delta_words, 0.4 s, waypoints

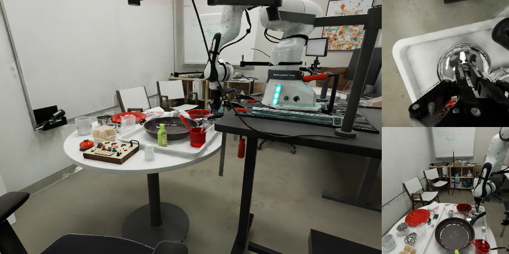R 164 361 1309, 2 100 -3, -58 -2 -82, 16. Camera 430, 0 33 95, 100 0 0

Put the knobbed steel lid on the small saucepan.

R left 4 away 7 tipaway 2 cw 1 tipleft 1 close 16
